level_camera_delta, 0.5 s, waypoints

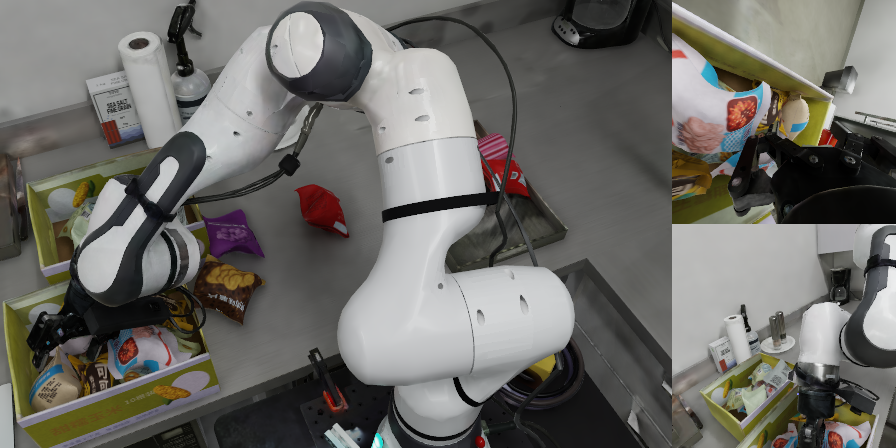R -444 957 519, -44 78 -44, -58 -63 -52, 88. Camera 1103, -1 76 65, 100 1 0

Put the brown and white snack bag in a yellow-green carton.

R535440533500499501500
